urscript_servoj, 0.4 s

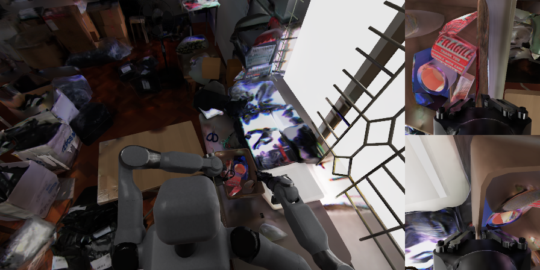R joints -141 30 101 126 -91 34 -2, 403 -417 166, 75 15 -65, -8 99 14, 6. L joints 123 92 -99 -98 -12 17 51, 430 -208 169, 38 -25 -89, -10 95 -30, 10. Camera -124 -65 1223, 62 -4 -78, -9 -100 -2
servoj([-2.4546, 0.5231, 1.7680, 2.1936, -1.5877, 0.6015, -0.0351]) # right
rq_move(237) # right
servoj([2.1453, 1.5994, -1.7300, -1.7141, -0.2091, 0.3038, 0.8928]) # left
rq_move(227) # left

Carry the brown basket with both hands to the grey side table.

servoj([-2.5240, 0.5056, 1.7754, 2.1794, -1.5849, 0.5475, -0.0225]) # right
rq_move(124) # right
servoj([2.1874, 1.5911, -1.7421, -1.7213, -0.1688, 0.3192, 0.9009]) # left
rq_move(124) # left
